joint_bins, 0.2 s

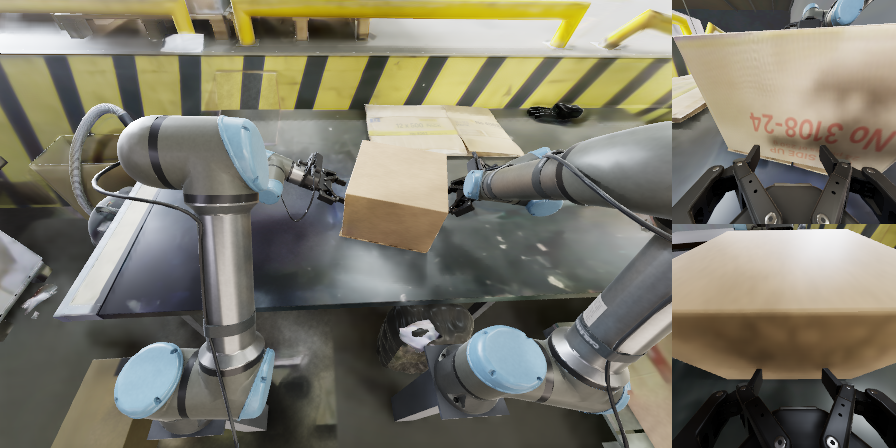R joints -103 -107 -119 -42 133 -86, 506 -391 101, 20 67 -71, 96 -28 0, 88. L joints -93 -129 -100 -42 26 92, 601 -75 72, -8 -90 -42, -100 8 1, 88. Camera -110 18 760, 63 -5 -77, -6 -100 2

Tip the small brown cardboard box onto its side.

129 132 130 123 128 130 255 128 128 128 130 128 127 255
